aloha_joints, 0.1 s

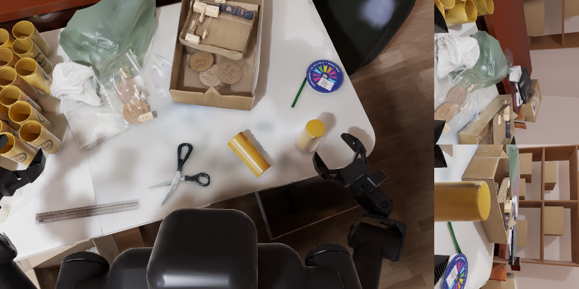R joints 26 -14 -27 -107 -22 -6 53, 390 -340 97, 85 52 -4, 52 -85 3, 94. L joints 18 20 60 -138 23 52 -61, 367 438 252, 89 -37 -26, -39 -92 -2, 94. Camera 59 -22 1138, 30 -1 -95, -3 -100 0
[0.311, 0.346, 1.043, -2.416, 0.395, 0.909, -1.071, 1.00, 0.460, -0.250, -0.477, -1.861, -0.386, -0.109, 0.933, 1.00]

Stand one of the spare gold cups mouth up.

[0.311, 0.346, 1.043, -2.416, 0.395, 0.909, -1.071, 1.00, 0.496, -0.248, -0.416, -1.781, -0.420, -0.239, 0.901, 1.00]
